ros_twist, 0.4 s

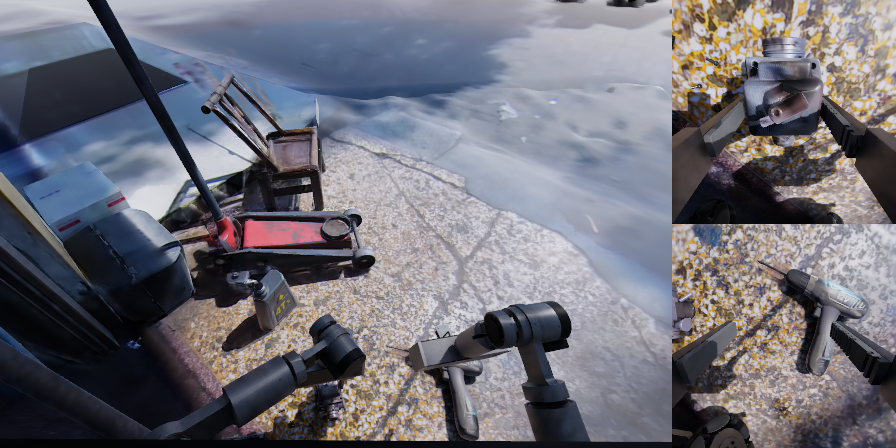R 442 -209 218, 26 4 -97, 18 -98 1, 78. L 425 36 95, 0 0 -100, 19 -98 0, 58. Base. Camera 145 -1 941, 71 2 -70, 1 -100 -2

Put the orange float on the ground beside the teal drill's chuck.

right_twist: {linear: {x: 0.000, y: 0.000, z: 0.000}, angular: {x: 0.00, y: 0.00, z: 0.00}}
right_gripper: {position: 0.077}
left_twist: {linear: {x: 0.003, y: -0.002, z: 0.073}, angular: {x: -0.01, y: 0.00, z: 0.02}}
left_gripper: {position: 0.035}
cmd_vel: {linear: {x: 0.000, y: 0.000}, angular: {z: 0.000}}
